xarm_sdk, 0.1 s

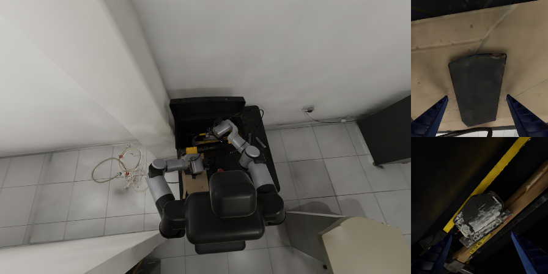R 536 -27 104, 27 14 -95, -66 -70 -29, 86. L 291 158 18, 1 13 -99, -100 5 -1, 85. Camera 49 56 1369, 35 -1 -94, -9 -100 -2
right.set_servo_cartesian([535.8, -26.5, 103.6, -163.3, -5.7, -44.9])
right.set_gripper_position(706)
left.set_servo_cartesian([291.2, 158.3, 17.9, -179.6, 7.4, -92.6])
left.set_gripper_position(698)

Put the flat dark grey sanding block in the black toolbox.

right.set_servo_cartesian([535.9, -26.7, 103.7, -163.3, -5.7, -44.9])
right.set_gripper_position(717)
left.set_servo_cartesian([290.1, 157.5, 13.1, -179.6, 7.4, -92.8])
left.set_gripper_position(706)
